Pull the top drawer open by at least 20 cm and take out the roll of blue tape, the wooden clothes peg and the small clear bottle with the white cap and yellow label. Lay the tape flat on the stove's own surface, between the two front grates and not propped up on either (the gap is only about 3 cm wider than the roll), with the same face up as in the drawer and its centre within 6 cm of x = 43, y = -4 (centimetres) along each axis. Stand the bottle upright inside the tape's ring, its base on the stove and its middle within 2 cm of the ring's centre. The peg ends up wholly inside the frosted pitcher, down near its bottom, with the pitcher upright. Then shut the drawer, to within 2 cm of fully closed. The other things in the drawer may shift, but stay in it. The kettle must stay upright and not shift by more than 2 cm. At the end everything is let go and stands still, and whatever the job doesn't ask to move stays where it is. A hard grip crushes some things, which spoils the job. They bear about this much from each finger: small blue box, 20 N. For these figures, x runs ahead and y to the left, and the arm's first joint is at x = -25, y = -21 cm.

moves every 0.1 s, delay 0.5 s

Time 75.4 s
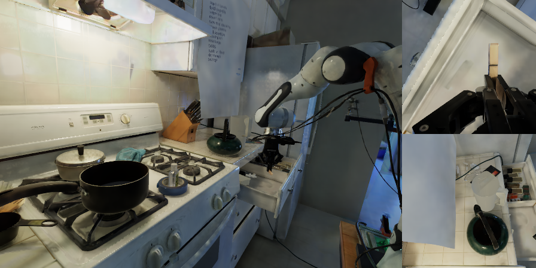C513 R598600493501599483400501499009e616474401

R494421508517495505491
R493426510517494505491
R490431516517494505491
R487434523518493505491
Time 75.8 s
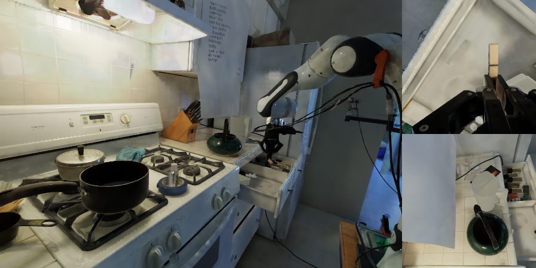C513 R597583500501600495400500494009e620468396

R484441531518493504491
R482447537518493504491
R480457542517492503491
R479464544516492502491
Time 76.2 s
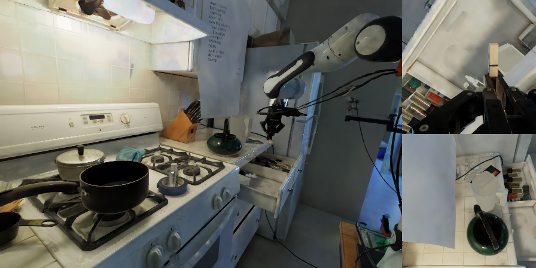C513 R596557507497599511401498488009e628461387

R478473546515492502491
R477479549514493502491
R482489539510494502491
R482492541509495502491
